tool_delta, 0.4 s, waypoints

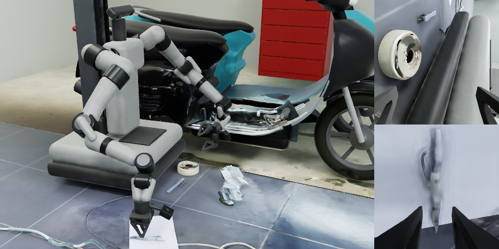R -157 867 1259, 0 100 1, -16 1 -99, 33. L 72 779 1886, -64 34 -69, -24 -94 -25, 90. Camera 905, 0 34 94, 100 0 0

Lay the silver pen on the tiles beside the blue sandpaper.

R502499520500501499499 L500500500500500500501
